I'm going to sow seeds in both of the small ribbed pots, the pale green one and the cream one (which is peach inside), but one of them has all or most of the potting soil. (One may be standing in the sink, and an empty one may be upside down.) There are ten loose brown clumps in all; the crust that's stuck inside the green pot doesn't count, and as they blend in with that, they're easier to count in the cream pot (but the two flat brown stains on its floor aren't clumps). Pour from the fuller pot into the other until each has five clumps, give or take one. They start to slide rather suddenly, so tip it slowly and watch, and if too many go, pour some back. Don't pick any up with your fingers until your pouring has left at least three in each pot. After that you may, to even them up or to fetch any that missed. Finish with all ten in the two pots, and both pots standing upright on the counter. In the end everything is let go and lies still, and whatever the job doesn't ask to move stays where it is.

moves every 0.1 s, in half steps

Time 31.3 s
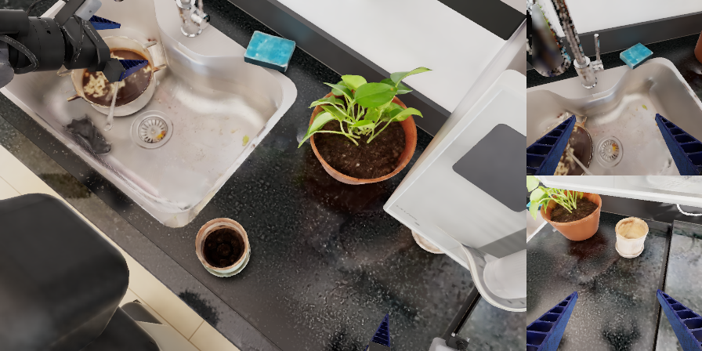C571 R562693256522557579596503472104e502662156 L435695388566559547559499419103e353696328

R502510504504504498500
R502520510507506496500
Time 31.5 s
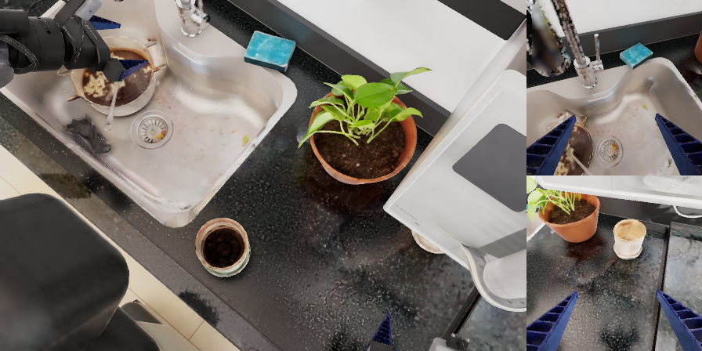C571 R563694257524556579596502471104e502663156 L435695388566559547559499419103e353696328

R501546520511512494500
R504562528517518491500
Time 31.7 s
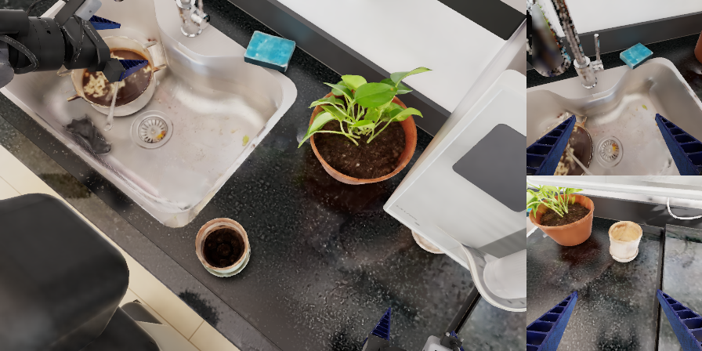C571 R564699259531550581593499464104e498667155 L435695388566559547559499419103e353696328

R500582538524522489500
R501590548528526488500
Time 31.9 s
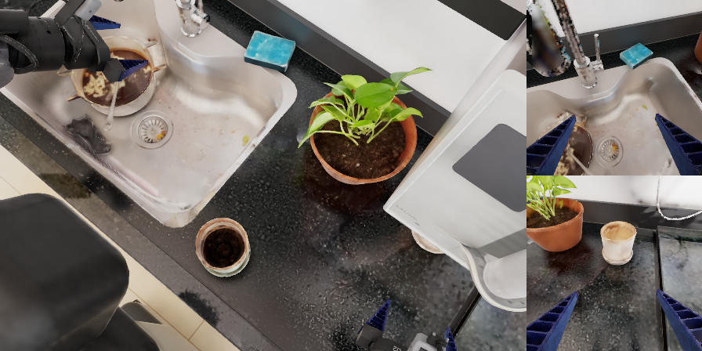C571 R566707262542542581589497455104e494675156 L435695388566559547559499419103e353696328

R503584564527522489500
R511572576525518491500
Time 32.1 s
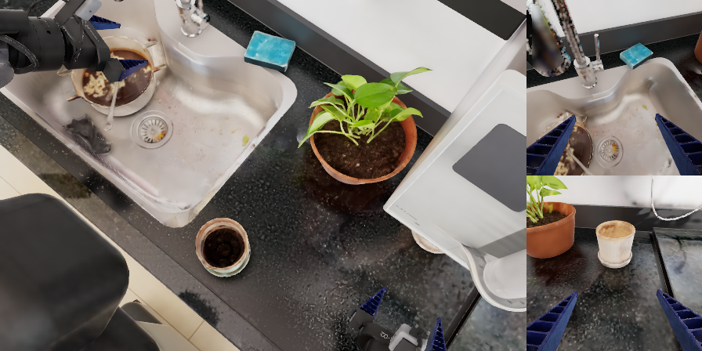C571 R567716268550532581586497448104e489688162 L435695388566559547559499419103e353696328

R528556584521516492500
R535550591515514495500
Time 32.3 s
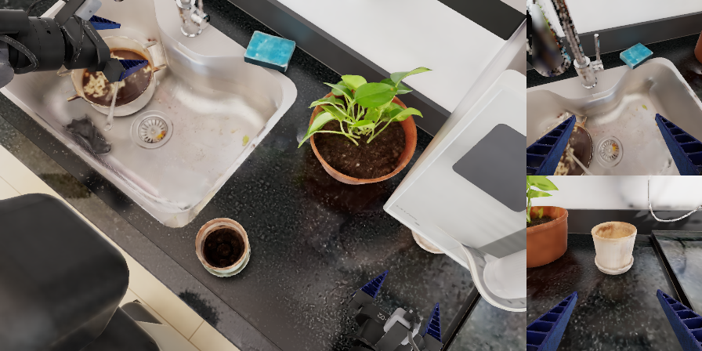C571 R570721276555526579582498443104e486701172 L435695388566559547559499419103e353696328

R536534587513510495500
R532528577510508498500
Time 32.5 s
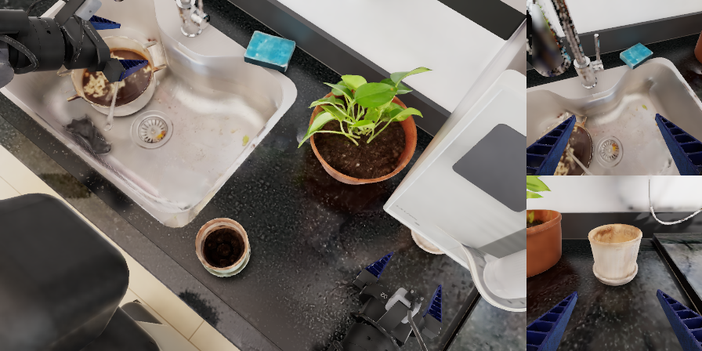C571 R574725285559522578580499440104e486708182 L435695388566559547559499419103e353696328

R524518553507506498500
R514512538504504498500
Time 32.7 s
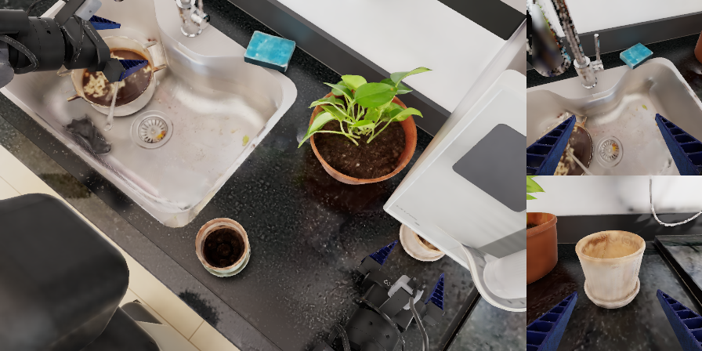C571 R576726289560520578579500439104e487711187 L435695388566559547559499419103e353696328

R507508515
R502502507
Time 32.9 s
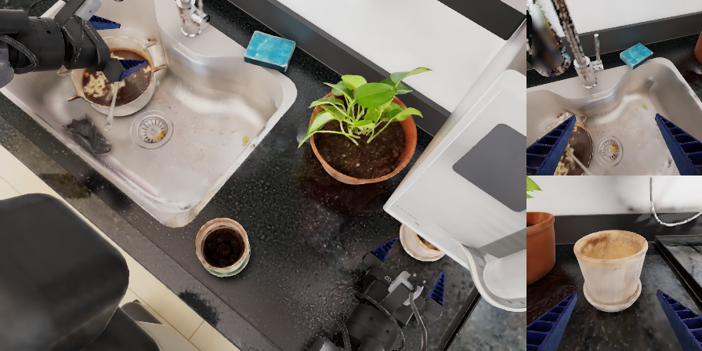C571 R577727291561519577579500438104e486713190 L435695388566559547559499419103e353696328

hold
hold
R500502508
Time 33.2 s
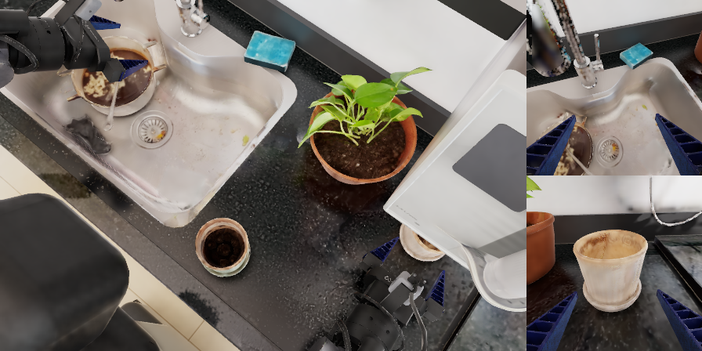C571 R577727291561519577578499438104e486713190 L435695388566559547559499419103e353696328

R502502513
R506504522
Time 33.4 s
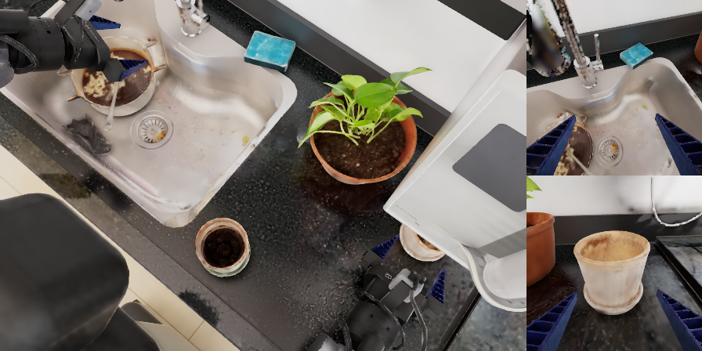C571 R577727292561519577578499438104e487713192 L435695388566559547559499419103e353696328

R512506531
R517506538
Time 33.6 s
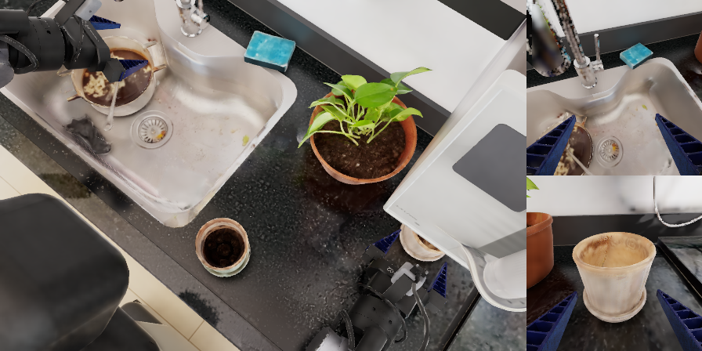C571 R579727295561519577578499438104e488714195 L435695388566559547559499419103e353696328

R522506540
R522506538
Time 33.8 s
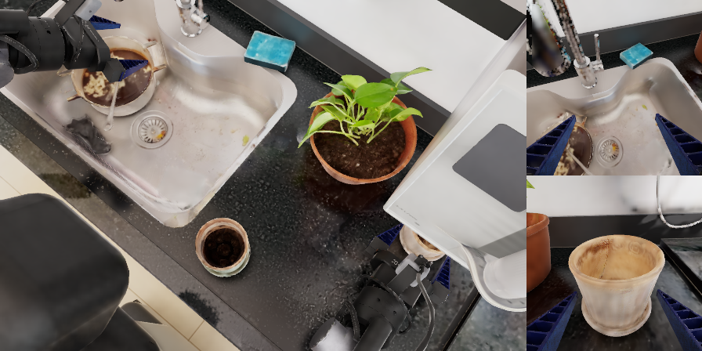C571 R581728299561519577578499438104e491714198 L435695388566559547559499419103e353696328

R521506533
R515506522
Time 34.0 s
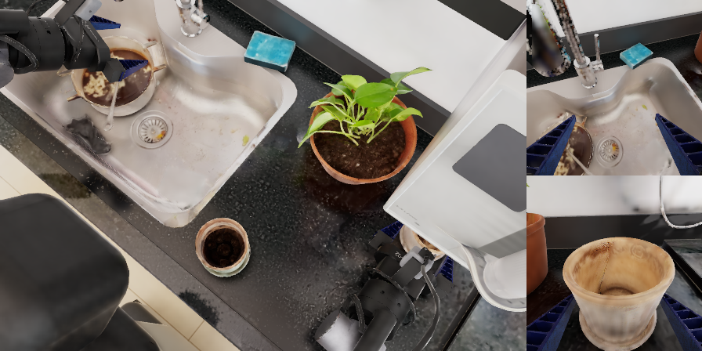C571 R583728302561519577578500438104e493715201 L435695388566559547559499419103e353696328

R510502515
R504502507500498500460
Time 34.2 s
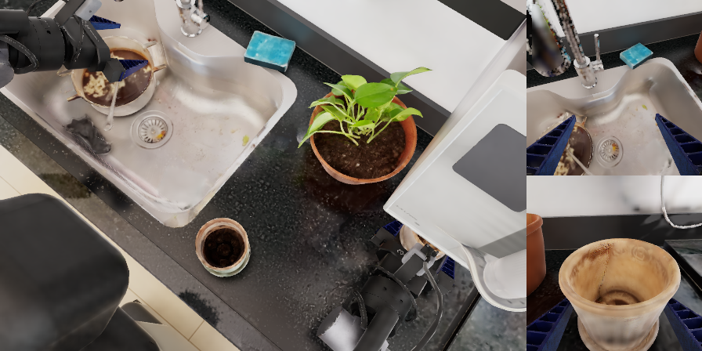C571 R584728303561519577579500438097e494715202 L435695388566559547559499419103e353696328

R502500504500498500460e508496497
R500502500500500500460
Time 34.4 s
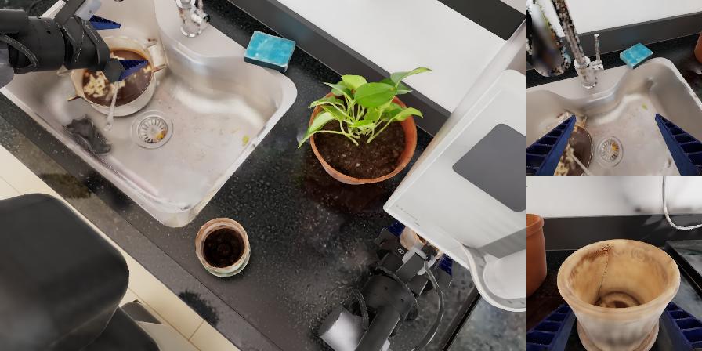C571 R584728304560519577579500439091e494714202 L435695388566559547559499419103e353696328

R500502500500500500460
R500502500500500500460
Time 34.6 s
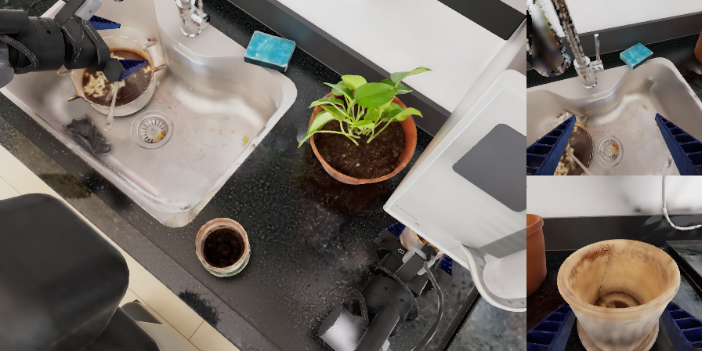C571 R584728304560519577579500439091e494714202 L435695388566559547559499419103e353696328

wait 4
R499498499
R497494497
